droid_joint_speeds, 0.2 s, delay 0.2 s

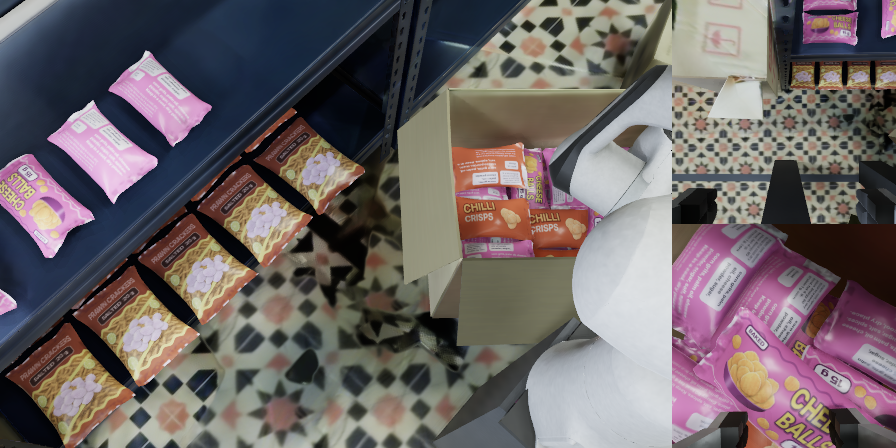R joints -74 88 1 -101 11 191 60, 105 -699 236, -1 -5 -100, -98 19 0, 47. L joints 1 -38 0 -159 0 120 45, 329 272 868, 0 1 -100, 0 -100 -1, 78. Camera 139 -9 1316, 26 -28 -93, -73 -69 0

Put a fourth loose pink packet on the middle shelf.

[-0.10, -0.06, -0.04, 0.05, -0.66, -0.17, -0.74, 0.00, 0.00, 0.00, 0.00, 0.00, 0.00, 0.00, 0.00, 0.00]
